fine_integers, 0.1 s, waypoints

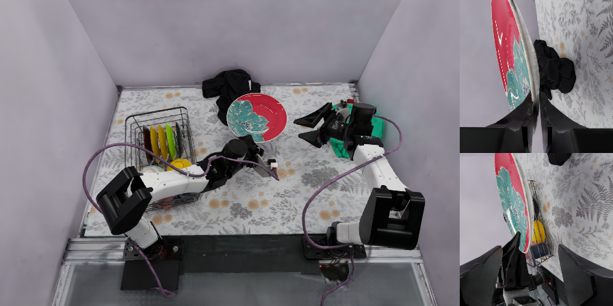R 349 -201 224, 64 67 -38, -16 -36 -92, 67. L 330 -32 191, 72 -58 -37, -36 13 -92, 6. Camera -181 17 960, 51 2 -86, 0 -100 -3
34900,-20136,22372,-19025,6222,-5801,6657,32974,-3173,19075,-11226,20049,-14518,609

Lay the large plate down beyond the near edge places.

36331,-18078,21679,-19096,6128,-5911,6644,32898,-3038,18876,-11338,20267,-14359,0
